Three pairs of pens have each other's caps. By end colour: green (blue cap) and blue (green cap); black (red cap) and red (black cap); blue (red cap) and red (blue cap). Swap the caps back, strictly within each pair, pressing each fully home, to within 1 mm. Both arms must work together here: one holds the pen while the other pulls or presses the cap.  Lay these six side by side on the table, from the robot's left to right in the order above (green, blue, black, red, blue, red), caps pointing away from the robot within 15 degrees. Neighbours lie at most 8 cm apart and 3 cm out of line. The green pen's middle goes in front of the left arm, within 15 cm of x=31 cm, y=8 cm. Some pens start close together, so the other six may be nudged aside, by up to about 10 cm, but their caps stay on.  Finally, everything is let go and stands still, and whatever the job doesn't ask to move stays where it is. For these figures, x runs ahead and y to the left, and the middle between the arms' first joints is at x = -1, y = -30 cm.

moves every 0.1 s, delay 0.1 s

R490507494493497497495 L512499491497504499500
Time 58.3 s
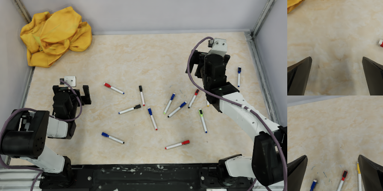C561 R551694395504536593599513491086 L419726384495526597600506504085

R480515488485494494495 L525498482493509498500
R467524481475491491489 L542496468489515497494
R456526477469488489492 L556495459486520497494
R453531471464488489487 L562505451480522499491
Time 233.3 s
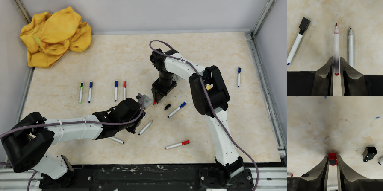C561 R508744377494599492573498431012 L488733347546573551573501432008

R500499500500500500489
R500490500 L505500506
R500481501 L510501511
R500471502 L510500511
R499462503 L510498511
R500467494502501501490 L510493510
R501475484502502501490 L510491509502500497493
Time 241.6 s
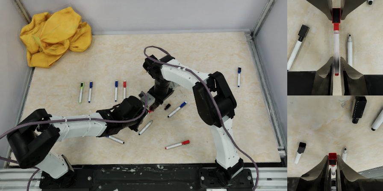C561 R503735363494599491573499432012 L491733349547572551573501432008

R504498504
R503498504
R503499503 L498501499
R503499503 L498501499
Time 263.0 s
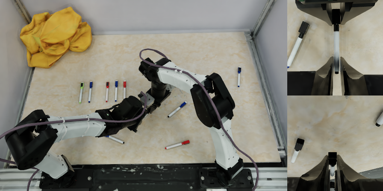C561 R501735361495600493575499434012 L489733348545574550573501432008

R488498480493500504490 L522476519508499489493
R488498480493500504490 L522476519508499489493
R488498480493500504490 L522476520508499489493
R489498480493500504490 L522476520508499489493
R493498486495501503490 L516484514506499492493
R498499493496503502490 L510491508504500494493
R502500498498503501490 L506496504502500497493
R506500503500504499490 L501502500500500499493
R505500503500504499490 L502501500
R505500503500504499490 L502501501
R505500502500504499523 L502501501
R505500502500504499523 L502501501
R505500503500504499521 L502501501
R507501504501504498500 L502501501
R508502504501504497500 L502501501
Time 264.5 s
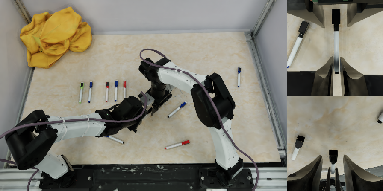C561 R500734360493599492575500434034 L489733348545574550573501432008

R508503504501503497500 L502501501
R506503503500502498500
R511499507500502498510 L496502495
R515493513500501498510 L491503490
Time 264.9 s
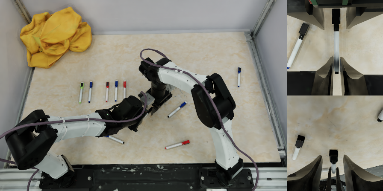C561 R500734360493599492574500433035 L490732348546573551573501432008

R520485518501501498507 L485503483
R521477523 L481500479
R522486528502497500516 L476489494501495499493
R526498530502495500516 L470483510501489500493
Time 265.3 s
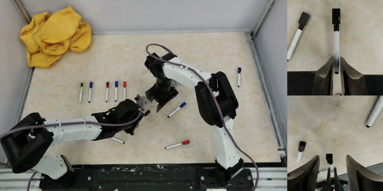C561 R505731365494599491570498429046 L486734345546573550574501432008

R520506521501494499512 L457481529500481501493
R512508512500494499500 L443483541498475503493
R502508505500494499500 L437486547498471503493
R498508503499494499500 L438486549499471502493
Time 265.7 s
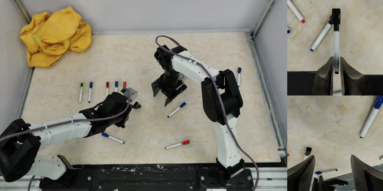C561 R512729371493600493570500428060 L476730352539573557583500444008

R497508503499495499500 L440490550499471501493
R497508503499495499500 L440495551499470500493
R497508502500496499500 L444504549499471501493
R499507500499497499500 L447509547499473501493
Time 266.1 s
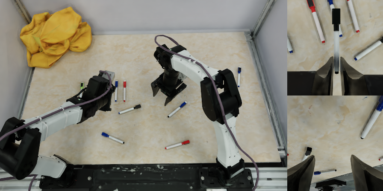C561 R512730371493599492572500431060 L453728371515574566597501477008

R499504500 L462510539501479500493
R499502500 L474506534504484499493
L489502525506491498493
L498500520507495498493
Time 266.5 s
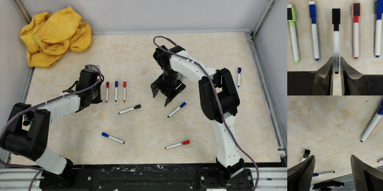C561 R512732371494599491574498432060 L440734379500576565600502498008

L502501516507498498493
L501506512506498499493
L499512506503498500493
L497518499
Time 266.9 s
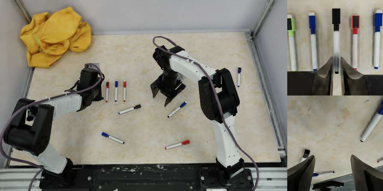C561 R512732371494599491574498433060 L441736384500572569600500500008

L496518495498498501493
L495515493497499502493
L496508495498499501493
L496505496
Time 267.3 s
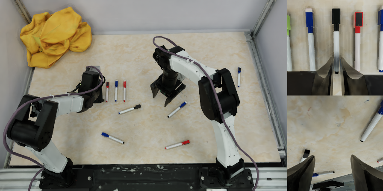C561 R512732371494599491574498433060 L440740384500573568600500500008

L496505496
L497505495
L497505495
L497505495
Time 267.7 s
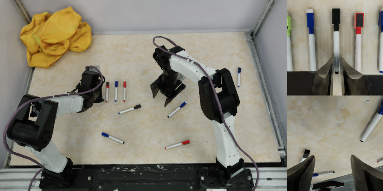C561 R512732371494599491574498433060 L440740384499573569600500501008

L498504496
L498503497
L499502498
L499502498
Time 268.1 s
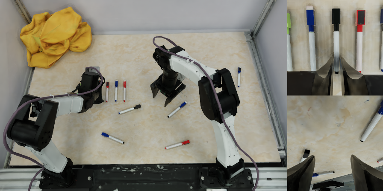C561 R512732371494599491574498433060 L440741383499573568600500501008

hold
hold
hold
hold
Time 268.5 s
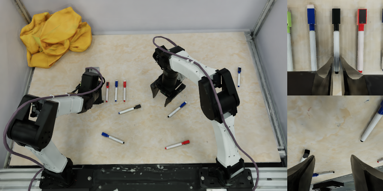C561 R512732371494599491574498433060 L439741383498573568600501501008

L500500500499500500519
L500500500499500500519
L500500500499500500517
hold
hold
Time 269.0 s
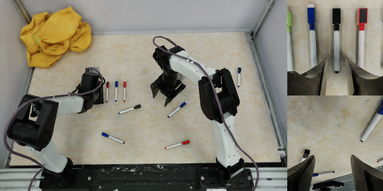C561 R512732371494599491574498433060 L439741383498574567600501501026

hold
L501498501
L501489501
L501480502
L501471502
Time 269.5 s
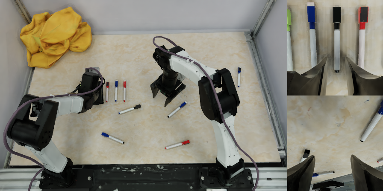C561 R512732371494599491574498433060 L439742382498575566600502501026

L501461503
L502450501504500499508
L502446497504500499508
L502446492503500500510
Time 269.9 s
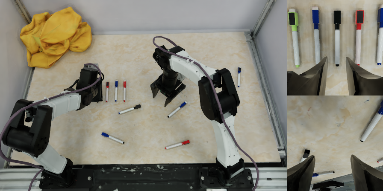C561 R512732371494599491574498433060 L439733382498575566600502502030

L501447489501500500505
L501463491
L502478493
L502491495
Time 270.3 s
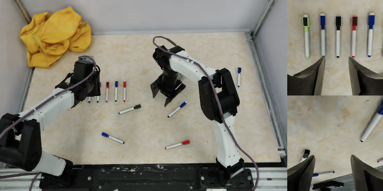C561 R512732371494599491574498433060 L438720381497574568600501503037

L503494497
L504492500
L504491502503501499500
L503490504504500499500
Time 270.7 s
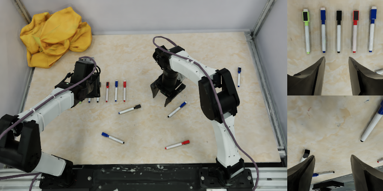C561 R512732371494599491574498432060 L439720379497576565600502502037

L502491504504500499500
L501493504503500499500
L501496503
L501499503
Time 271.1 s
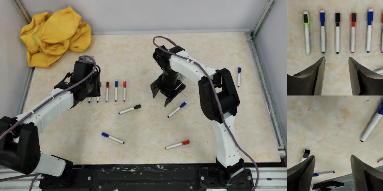C561 R512732371494599491574498432060 L439718379497575567600502502037

L501499502
L501500502
L500500502
hold
hold
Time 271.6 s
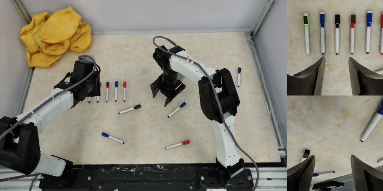C561 R512732371494599491574498432060 L439718380498574567600501502037

hold
hold
hold
hold
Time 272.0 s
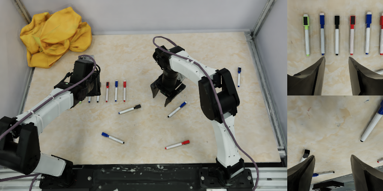C561 R512732371494599491574498432060 L439718380498573568600501502037

L500502499
hold
hold
hold
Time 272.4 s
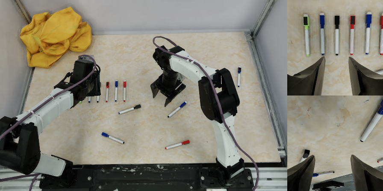C561 R512732371494599491574498432060 L439718380498573568600501502037

L500502499
hold
L500502499
L501502499
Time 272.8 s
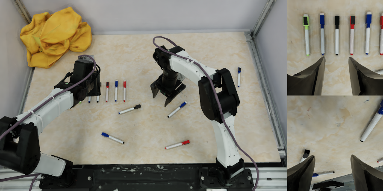C561 R512732371494599491574498432060 L439718380498573568600501502037

L501502499
